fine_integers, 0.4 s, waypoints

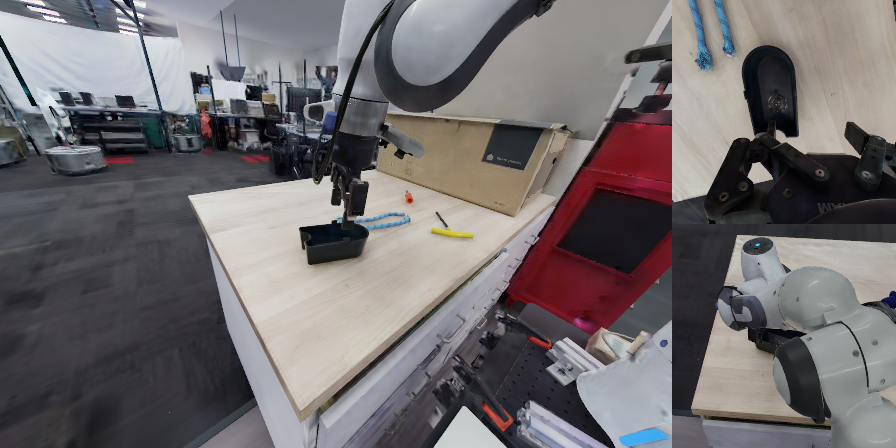R 495 235 140, 11 -2 -99, -91 39 -11, 88. Camera 182 503 341, 68 -56 -47, -60 -80 8
49533,23491,13970,-16866,25526,-1176,8837

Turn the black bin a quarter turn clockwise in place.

50773,23811,11370,-18393,24535,-1502,8837
